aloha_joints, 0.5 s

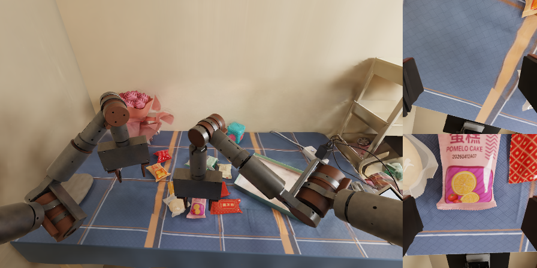R joints -32 104 55 -60 26 113 58, 538 11 69, 0 0 -100, -8 -100 0, 72. L joints -136 -88 122 -97 -35 131 -79, 615 248 124, 0 0 -100, 34 -94 0, 72. Torso joints 426. Base. Camera 144 0 639, 82 0 -58, 1 -100 1
[-2.374, -1.529, 2.132, -1.688, -0.604, 2.280, -1.375, 1.00, -0.555, 1.812, 0.965, -1.052, 0.451, 1.973, 1.019, 1.00, 0.426, 0.000, 0.000, 0.000]

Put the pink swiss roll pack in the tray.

[-2.374, -1.529, 2.132, -1.688, -0.603, 2.280, -1.375, 1.00, -0.465, 1.813, 0.994, -0.837, 0.453, 1.861, 0.919, 1.00, 0.426, 0.000, 0.000, -0.001]
